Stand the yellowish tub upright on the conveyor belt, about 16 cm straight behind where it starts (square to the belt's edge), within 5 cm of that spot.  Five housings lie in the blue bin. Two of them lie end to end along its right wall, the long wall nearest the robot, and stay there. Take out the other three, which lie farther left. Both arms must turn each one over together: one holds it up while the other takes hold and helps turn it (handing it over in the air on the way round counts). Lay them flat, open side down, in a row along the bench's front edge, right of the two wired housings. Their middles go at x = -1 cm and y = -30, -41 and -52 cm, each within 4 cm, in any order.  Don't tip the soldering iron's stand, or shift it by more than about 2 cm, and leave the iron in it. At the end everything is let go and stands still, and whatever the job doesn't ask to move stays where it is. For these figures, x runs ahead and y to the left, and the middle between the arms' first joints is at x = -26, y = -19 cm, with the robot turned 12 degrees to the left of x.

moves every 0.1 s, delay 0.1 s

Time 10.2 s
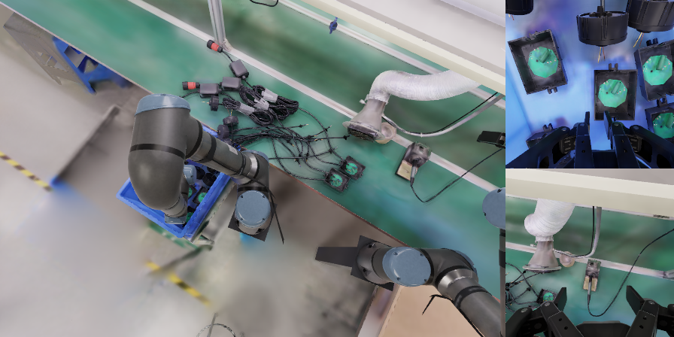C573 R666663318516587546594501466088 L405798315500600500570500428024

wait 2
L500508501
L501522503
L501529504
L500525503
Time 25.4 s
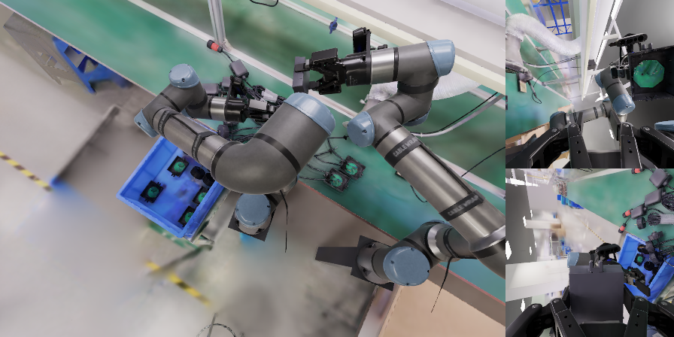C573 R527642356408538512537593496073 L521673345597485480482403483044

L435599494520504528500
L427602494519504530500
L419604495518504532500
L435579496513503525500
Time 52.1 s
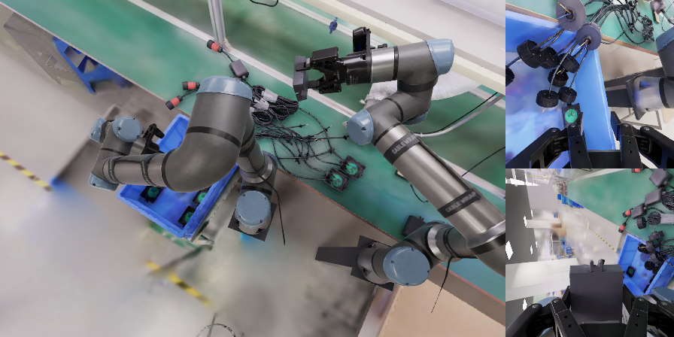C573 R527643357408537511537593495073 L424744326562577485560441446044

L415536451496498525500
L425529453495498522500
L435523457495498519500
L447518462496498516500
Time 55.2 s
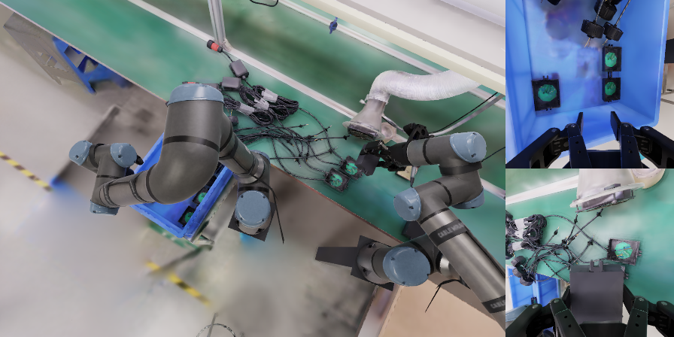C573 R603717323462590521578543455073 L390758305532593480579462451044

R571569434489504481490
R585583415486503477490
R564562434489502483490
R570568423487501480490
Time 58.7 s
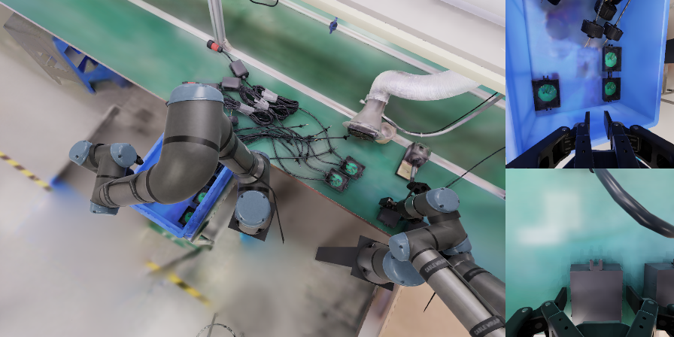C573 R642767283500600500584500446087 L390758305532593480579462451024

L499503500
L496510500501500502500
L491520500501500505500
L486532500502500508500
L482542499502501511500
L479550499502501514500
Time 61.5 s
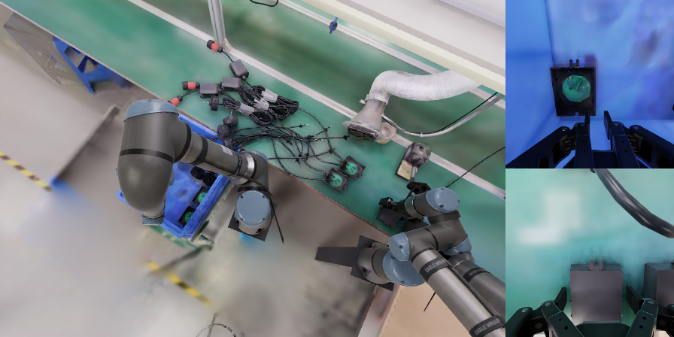C573 R642767283500600500584500446087 L378797304492599485586499448024

L499505500
hold
hold
hold
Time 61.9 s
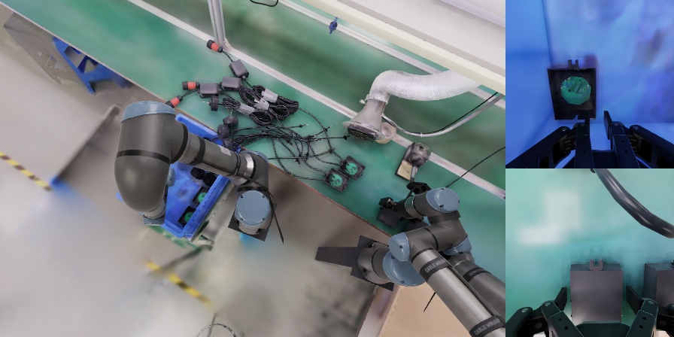C573 R642767283500600500584500446087 L378799304492599485586499448024

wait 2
L500506501
L500519502
L501525503
L501523502
L501516502
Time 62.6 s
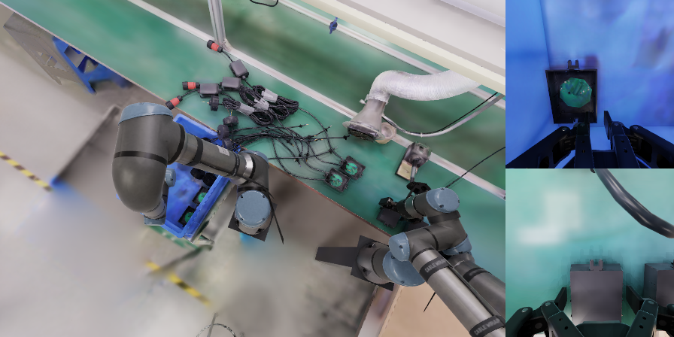C573 R642767283500600500584500446087 L378802304492599485585499448024

L501509501
L501505501
L500502501
L500501500
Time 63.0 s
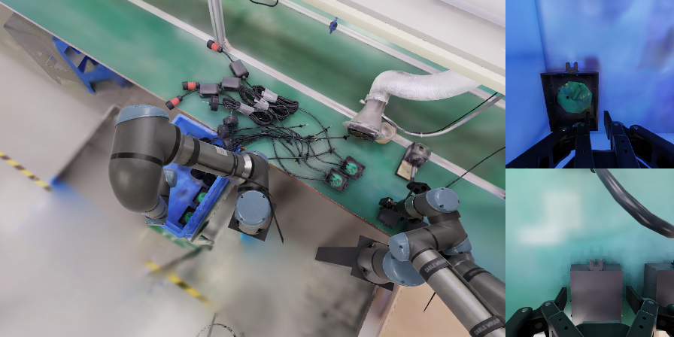C573 R642767283500600500584500446087 L378805304492599485585499448024

hold
hold
hold
L500500500500500500476
L500500500500500500476
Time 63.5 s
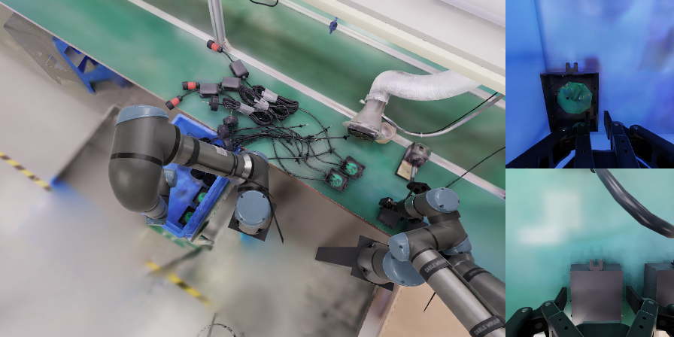C573 R642767283500600500584500446087 L378806304492599485586499448024

R500499500 L500499500500500500476
hold
R500494500 L501493499500500500488
R500489500 L502486499
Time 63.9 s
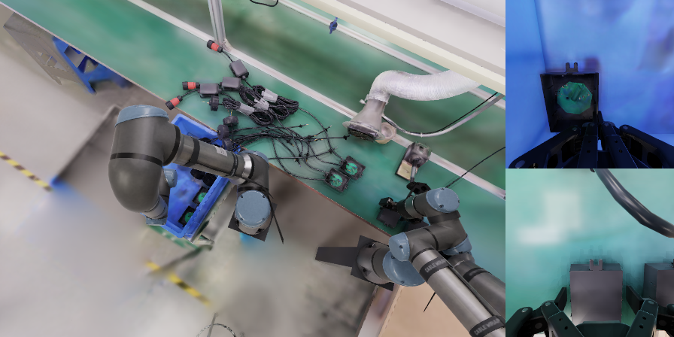C573 R642767282500600499584500446087 L378806304492599485586499448003

R500476501 L504470497
R499466501 L506456496
R495452504501500502500 L509438494
R490442507502499504500 L511424493
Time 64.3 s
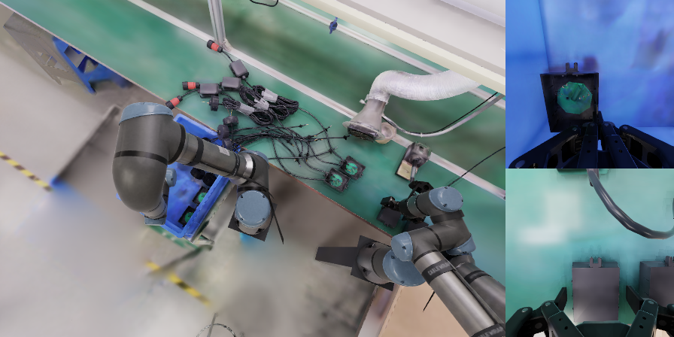C573 R642763283500600499584500446087 L379800304492599485586499448003

R481438513503498507500 L513414493
R474437518504497510500 L515408493
R477452515503497508500 L512429494
R471456520504497510500 L519429497498499495498
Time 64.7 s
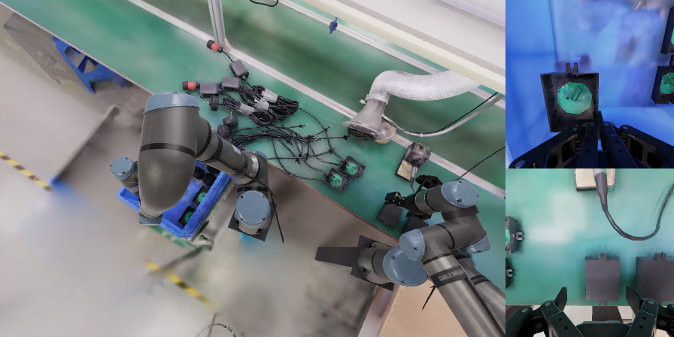C573 R639751285496600501585504447087 L381783302492599485586499448003

R467458523504496511500 L525428499497498491498
R461455528505496513500 L536425504494497485498
R456453531505495514500 L545421508493497480498
R465463525504496511500 L538438507494498483498
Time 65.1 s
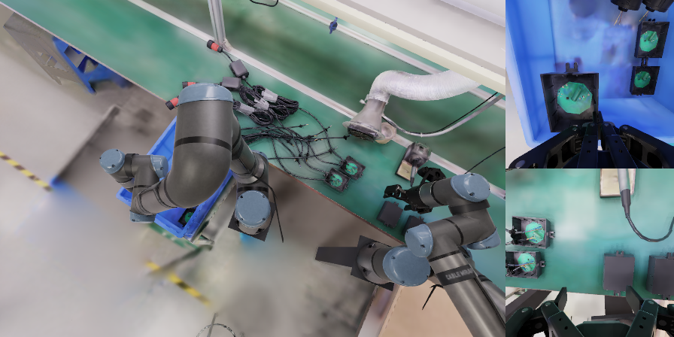C573 R630738290486599504585514450087 L387763302499599483586492450003

R464462526505496511500 L545441511493497481498
R463461527505496511500 L551442514493497480498
R459457529505495513500 L560441518492497477498
R455454532505495514500 L567438521491497475498
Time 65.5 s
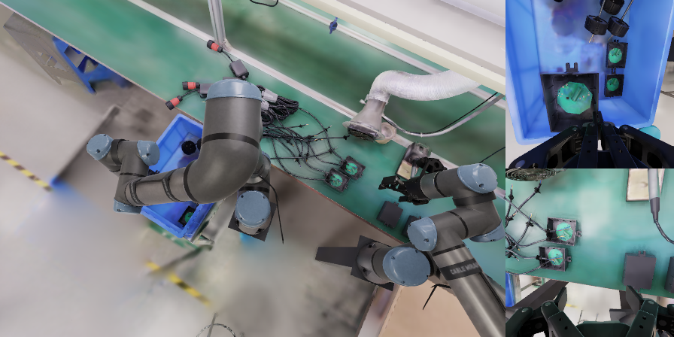C573 R621729297476597508585524454087 L397749305515596478585476452003

R465464525504496511500 L553451516493497480498
R464463526504496511500 L555450517492497480498
R463461526505496512500 L557449518492497479498
R459457529505496513500 L563444520491497477498
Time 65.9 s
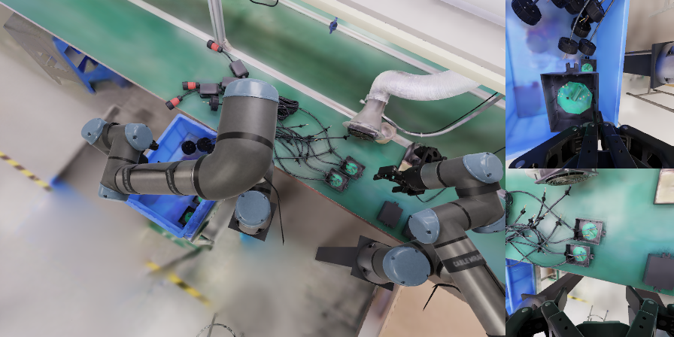C573 R612719303466594510584535458087 L411736309534590473579457457003

R455453532506495514500 L568440522491497475498
R465463525504496511500 L554452517493498481498
R464462526505496511500 L555451518492497480498
R462461527505496512500 L557449518492497479498
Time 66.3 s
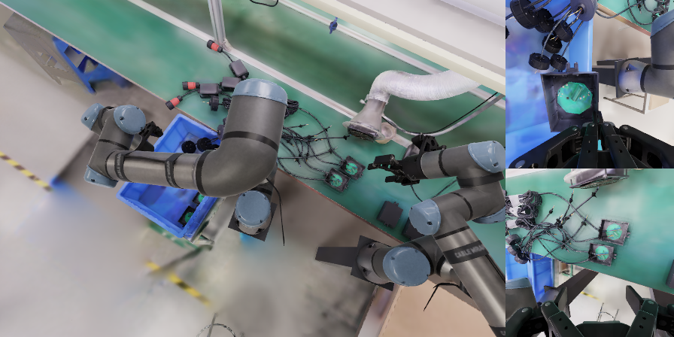C573 R602709310456589512581545462087 L426723314551580468571440462003

R459457529505496513500 L563445521491497477498
R455453532505495514500 L568441523491496475498
R465463525504496511500 L553453518493497480498
R464462526504496511500 L555452518493497480498
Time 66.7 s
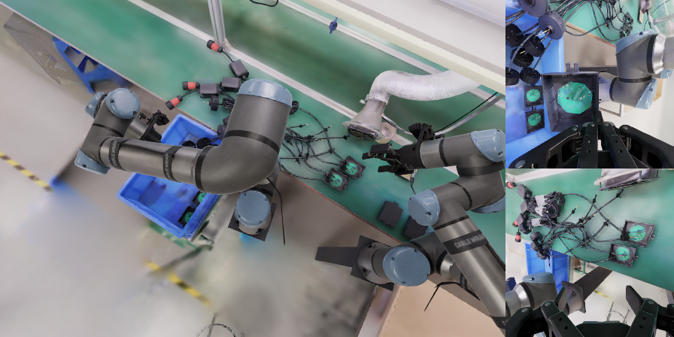C573 R593699316447584514577554467087 L440711319565567464559426468003

R463461526505496512500 L556450519492497479498
R459457529505496513500 L562445521492497477498
R455453531505495514500 L567440523491497475498
R465463525504496511500 L553453518493497480498
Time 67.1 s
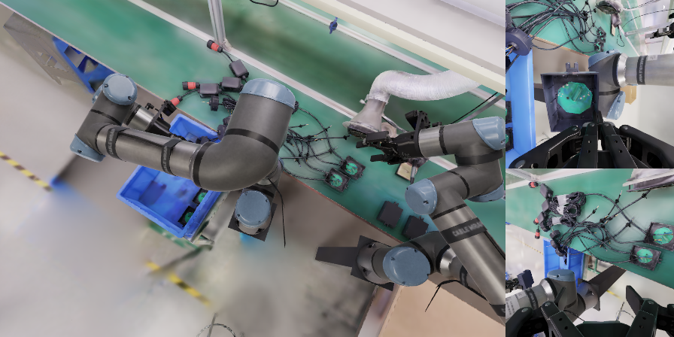C573 R584690323439577515572563472087 L454699324576552463546415474003

R464462525504496511500 L554451518492497479498
R463461526505496512500 L556450519492497479498
R459457529505496513500 L562445521491497476498
R455453531506495514500 L567440523491496475498
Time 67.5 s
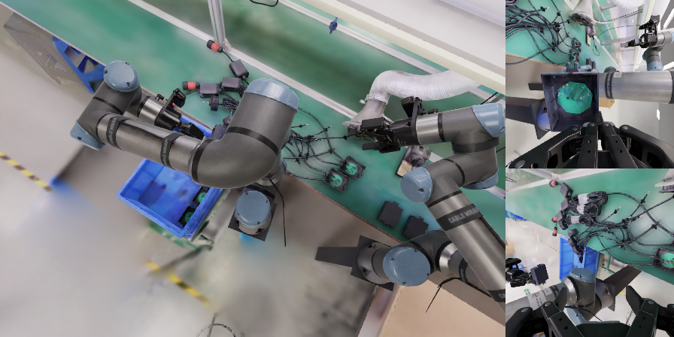C573 R575680329431570515567571476087 L468687328585535462530407481003

R465463525504496511500 L552453518493497480498
R464462525504496511500 L553451519493497480498
R463461526504496512500 L555450520492497479498
R459457529505496513500 L561445522492497477498
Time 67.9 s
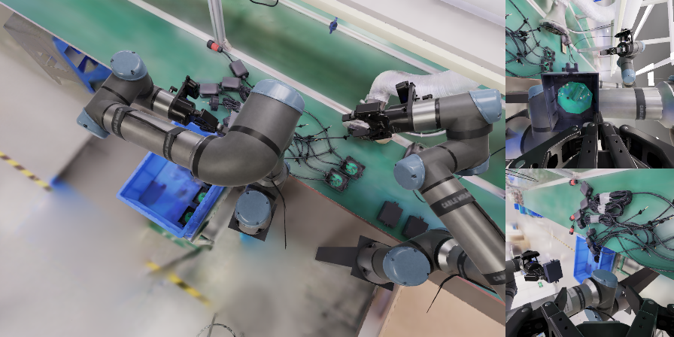C573 R566671335423562515560578481087 L482674333591516463512402488003

R456453531506495514500 L567440523491497475498
R465463524505496511500 L553453518493497480498
R464462525505496511500 L554452518492497480498
R463461526504496512500 L555450519492497479498
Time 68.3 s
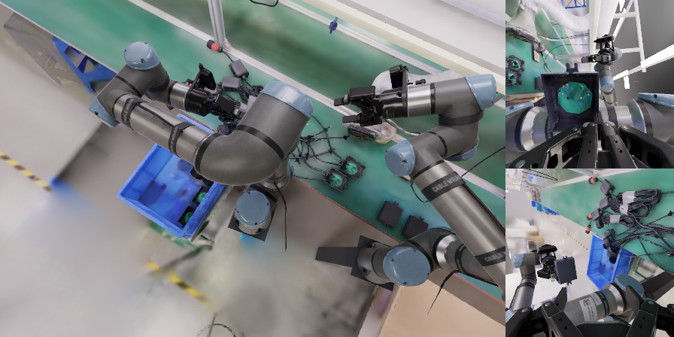C573 R556660342417553515552585487087 L496661339593496465494400494003

R459457529505496513500 L561445521491497477498
R456453531505495513500 L566440523491496475498
R465464524504496510500 L552453518493497481498
R468466522503497508500 L548457517494498485498
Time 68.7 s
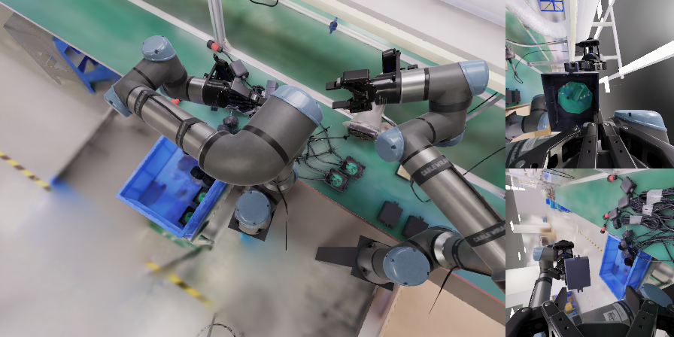C573 R548652348412545514544589491087 L508650343592479467478402500003

R470469520502498506500 L545461516496498488498
R474472518501498504500 L540465514497499492498
R476475517501499503500 L536469512498499495498
R483482512 L526478508499499497498
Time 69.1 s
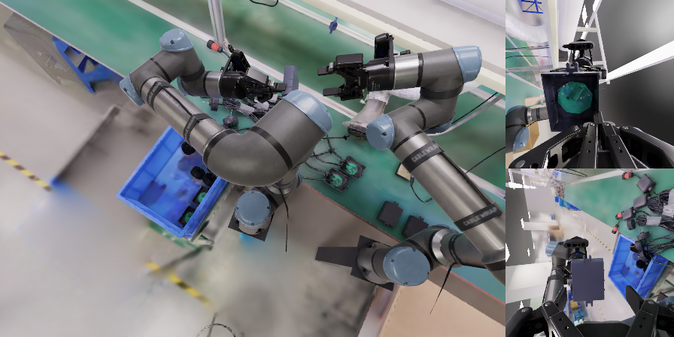C573 R540643354409539513538592494087 L521639348589465471465407504003

R489489508 L517486505
R494494505 L510492502
R497498503 L505496501
R498499502 L503498500
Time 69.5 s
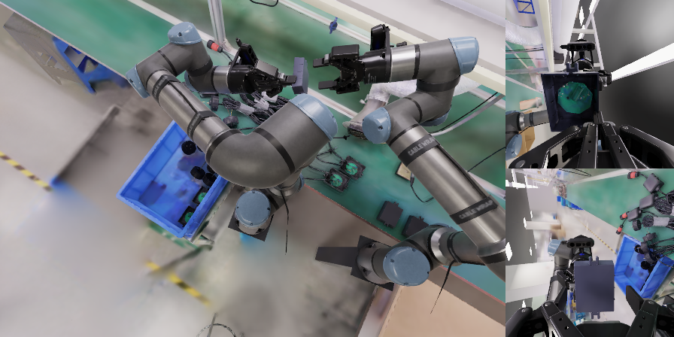C573 R536639356408538513537593495087 L526635349588463471463407504003

hold
hold
hold
hold
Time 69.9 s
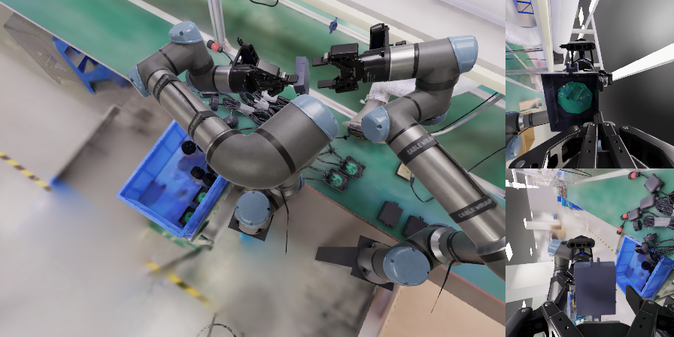C573 R536639356408537513537593495087 L527634349588463471463407504003

hold
R492504500
R476511500500499500500
R467515500
R471514500
R479510500
R488506500
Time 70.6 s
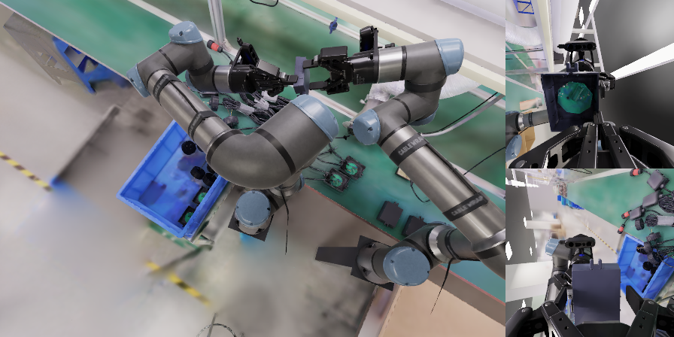C573 R530642356408537512537593495087 L526634349589463471463407504003

R494503500
R497502500
hold
hold
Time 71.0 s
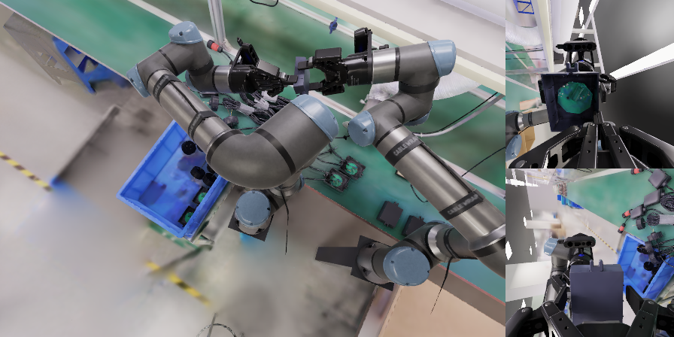C573 R528643356408537512537593495087 L526634349589463471463407504003

hold
R501500500500500500460
R501500500499500500460
R501500500500499500460
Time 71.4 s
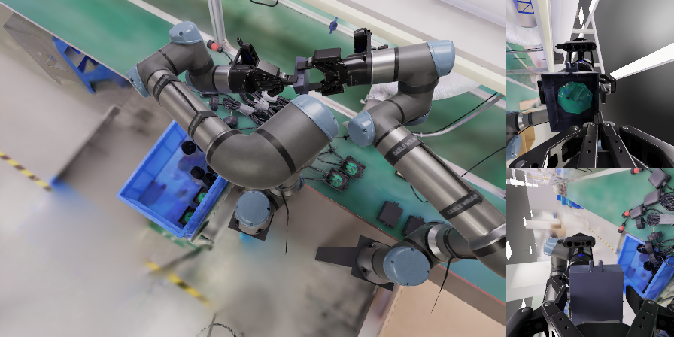C573 R527643356408537512537593495087 L526634349588463471463407504003

hold
R501500500501499500460
R500500500501500500460
R500500500501500500460
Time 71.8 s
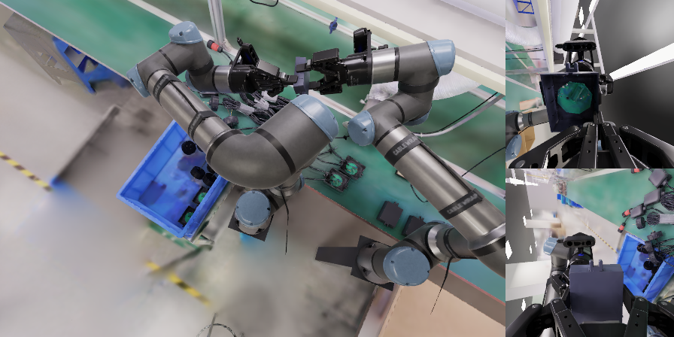C573 R528643356408537511537593496074 L526634349588463471463407504003

R500500500500500500460
L500499500500500500540
L500499500500500500540
L500499500500500500540
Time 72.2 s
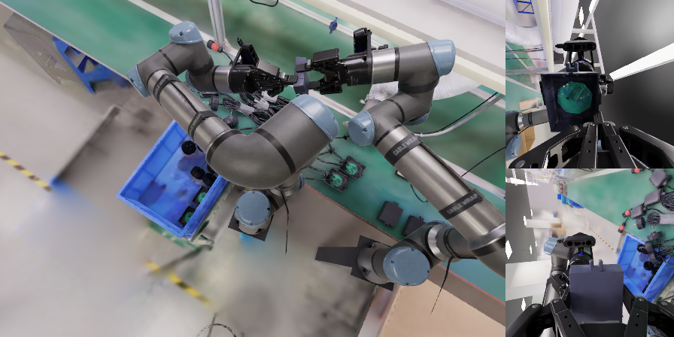C573 R528643356408537511537593496073 L526634349588463471463407504003

L500499500499501500540
L500500500500501500530
L500500500500501500514
hold
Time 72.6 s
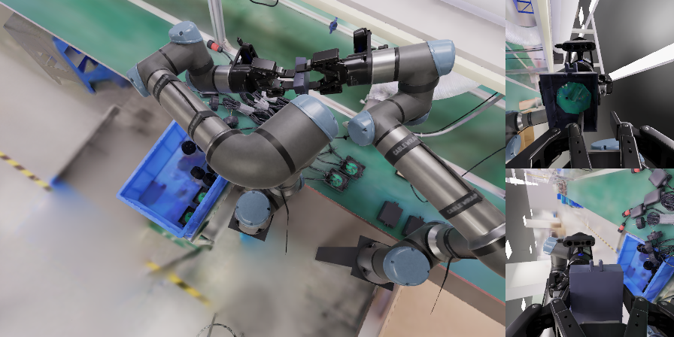C573 R528643356408537511537593496073 L526634349588463471463407505043

hold
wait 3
L484507507
L454519517
L439525521
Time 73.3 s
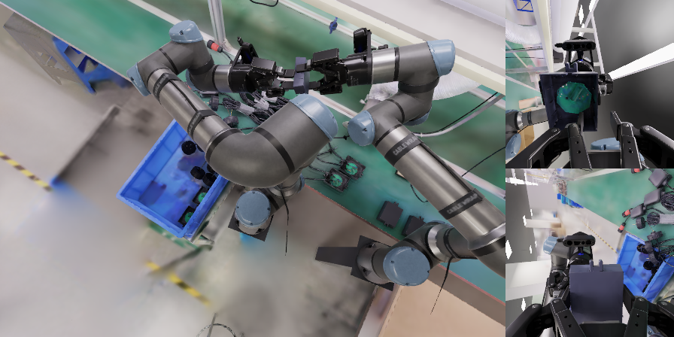C573 R528643356408537511537593496073 L526634349588463470463407505044

L446523518
L461517512
L477510506
L488505503
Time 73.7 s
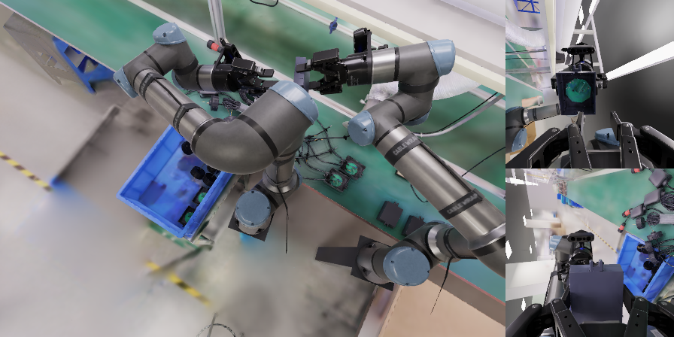C573 R528643356408537511537593496073 L513640354588463470463407505044

L494502502
L498501501
hold
hold
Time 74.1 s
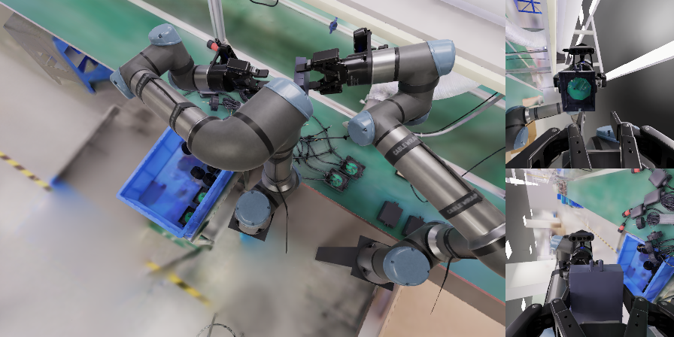C573 R528643356408537511537593496073 L511641355588463471463407505044

L502499499
L502499499
L502499499
L502499499
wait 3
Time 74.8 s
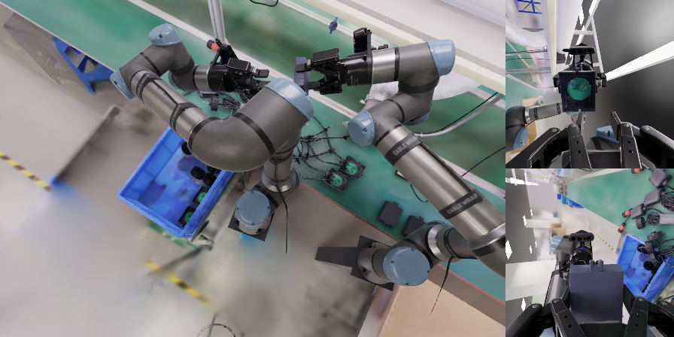C573 R528643356408537511537593496073 L511641354588463471463407505044

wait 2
R502506499500501499490
R510522497497504495490
R522548492493508489490
R538578483488512482490
R557611472484516474490
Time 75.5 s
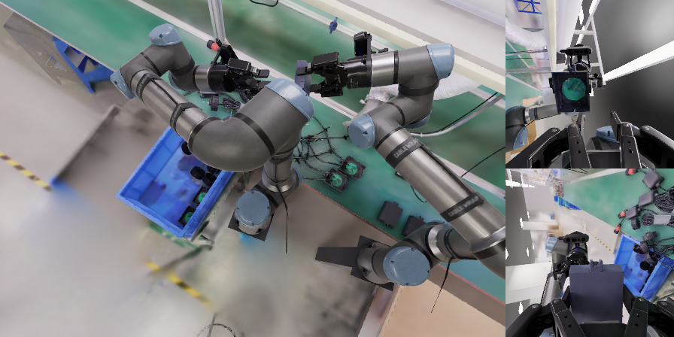C573 R530648356410541513540591492073 L511641354588463471463407505044

R550595475486513478490
R567617463484515472490
R553589470488511479490
R573613455486513472490
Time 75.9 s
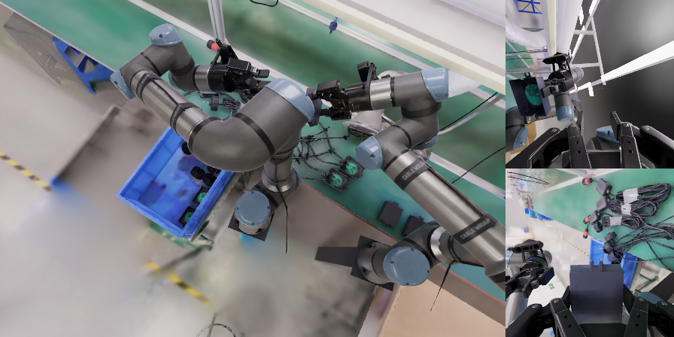C573 R542672350422560517556580476073 L511641354588463471463407505044

R558587463489509478490
R582613446487511470490
R566587456490508477490
R590611438487509469490
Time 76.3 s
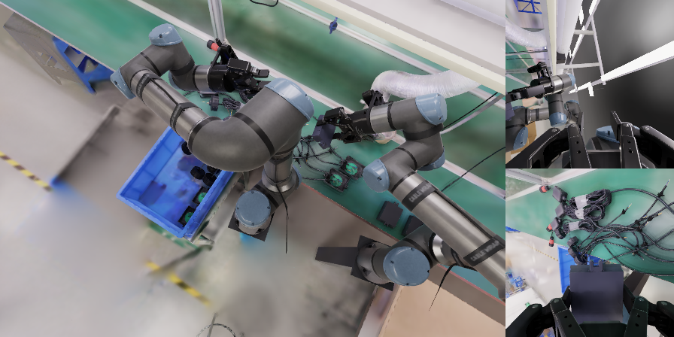C573 R556693342435574517566566465073 L511641354588463471463407505044

R571585450490507476490
R594604433488507470490
R574578447491505477490
R594592433490505471490
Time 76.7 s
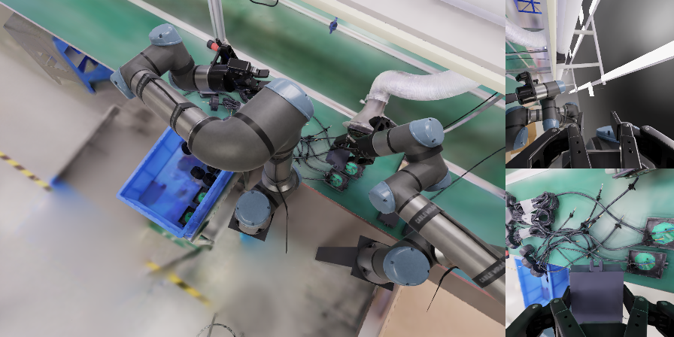C573 R577719327457590513577543453073 L511641354588463471463407505044

R572569448492503478490
R587578437491503474490
R592577432491502472490
R574561445492502478490
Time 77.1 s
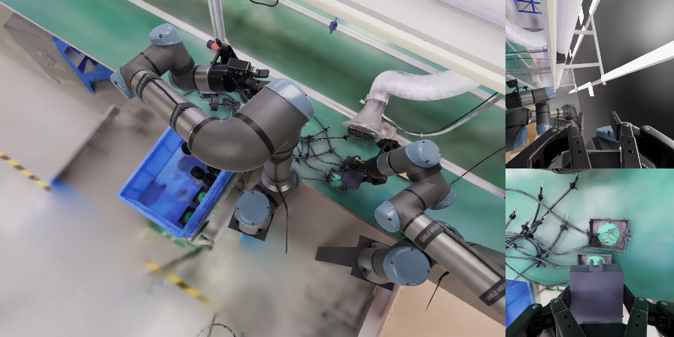C573 R597738314478597507582523448073 L511641354588463471463407505044

R571555447493501479490
R555541459495501484490
R538528472496500489490
R524518482498500493490
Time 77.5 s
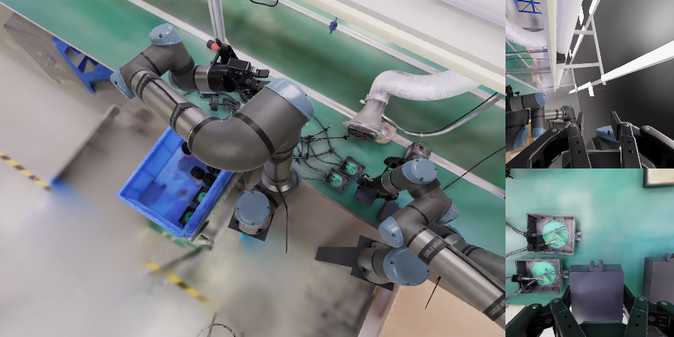C573 R614752301495600501584505446073 L511641354588463471463407505044

R513510490499500496490
R507505495
R503503497
R502501498
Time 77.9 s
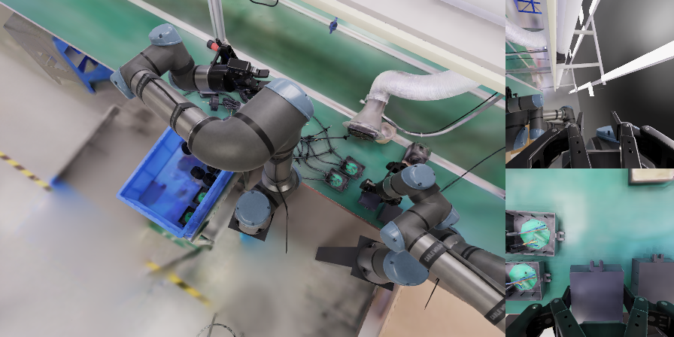C573 R619755298500600500584500446073 L511641354588463471463407505044

hold
hold
hold
hold
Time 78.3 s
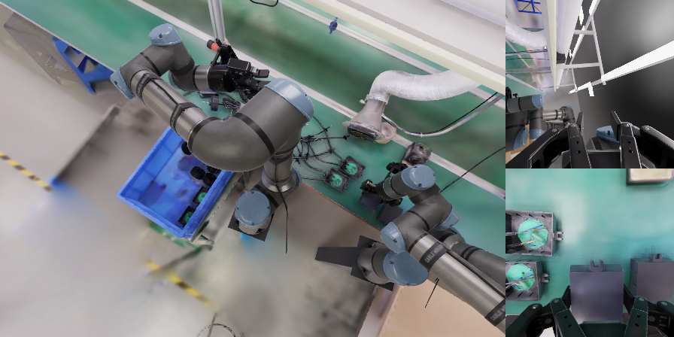C573 R619756298500600500584500446073 L511641354588463471463407505044

hold
R499508501
R498524502
R498540501
R498543499
R499535498
